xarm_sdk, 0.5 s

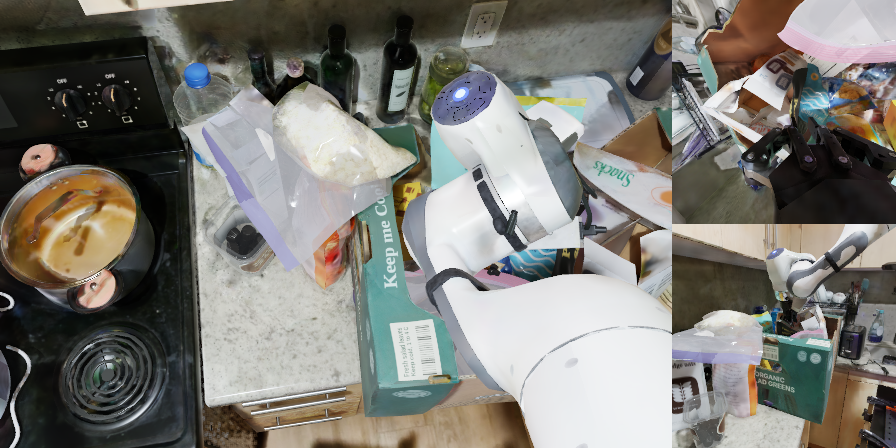R 603 -125 292, 5 -56 -83, 13 82 -55, 28. Camera 217 167 1011, 44 3 -90, 9 -100 1
arm.set_servo_cartesian([603.0, -124.8, 292.0, -146.2, 6.5, 175.6])
arm.set_gripper_position(275)

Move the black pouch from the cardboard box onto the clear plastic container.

arm.set_servo_cartesian([612.1, -128.9, 289.5, -144.8, 8.6, 175.9])
